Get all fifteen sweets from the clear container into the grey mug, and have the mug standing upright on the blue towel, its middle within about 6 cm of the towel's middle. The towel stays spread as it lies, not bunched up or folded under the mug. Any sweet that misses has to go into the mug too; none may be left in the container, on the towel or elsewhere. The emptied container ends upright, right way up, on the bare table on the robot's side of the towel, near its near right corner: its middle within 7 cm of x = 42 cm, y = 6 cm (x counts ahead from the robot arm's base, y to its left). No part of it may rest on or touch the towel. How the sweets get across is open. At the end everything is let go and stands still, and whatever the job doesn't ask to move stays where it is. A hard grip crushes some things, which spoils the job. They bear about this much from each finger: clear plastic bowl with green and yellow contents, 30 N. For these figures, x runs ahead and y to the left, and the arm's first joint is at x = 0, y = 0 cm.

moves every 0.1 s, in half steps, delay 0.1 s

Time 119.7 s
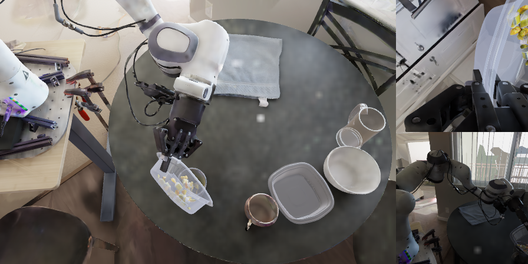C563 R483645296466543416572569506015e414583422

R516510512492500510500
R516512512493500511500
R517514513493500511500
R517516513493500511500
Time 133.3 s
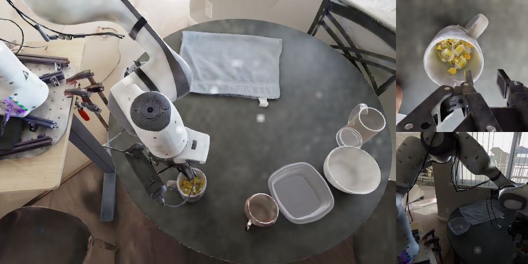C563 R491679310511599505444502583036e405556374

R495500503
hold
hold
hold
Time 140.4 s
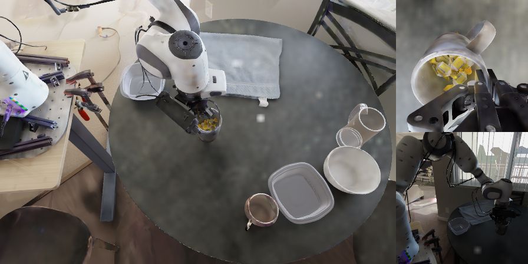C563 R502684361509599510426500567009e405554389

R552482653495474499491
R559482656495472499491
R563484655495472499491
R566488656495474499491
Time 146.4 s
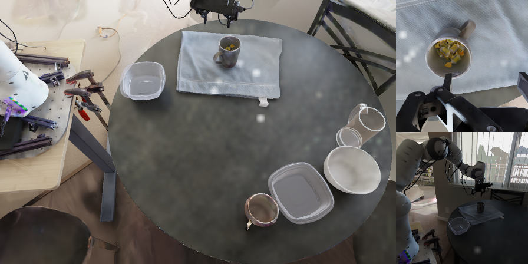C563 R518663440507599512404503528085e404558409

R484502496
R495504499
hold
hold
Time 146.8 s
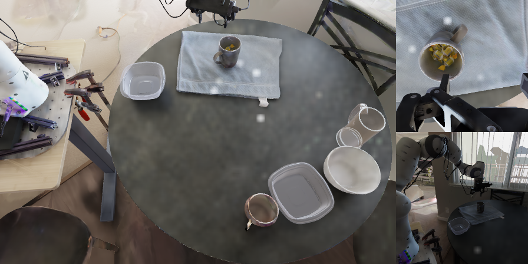C563 R515663439505599512404502529088e402556409

R505498501
R505498501
R505498501
R504498502
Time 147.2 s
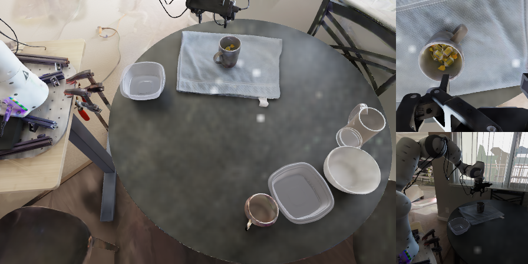C563 R515663439505599511404502528088e402556409

hold
hold
hold
hold
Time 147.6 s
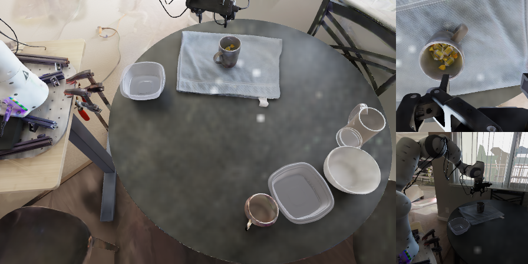C563 R515663439505599511404502528088e402556409

hold
hold
hold
hold
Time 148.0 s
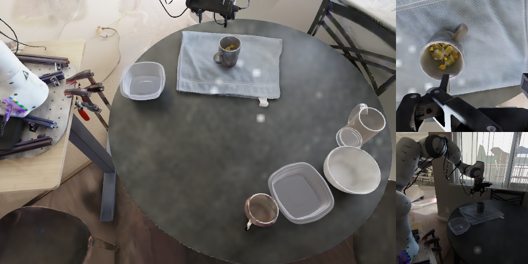C563 R515663439506599511404502528088e402556409

done
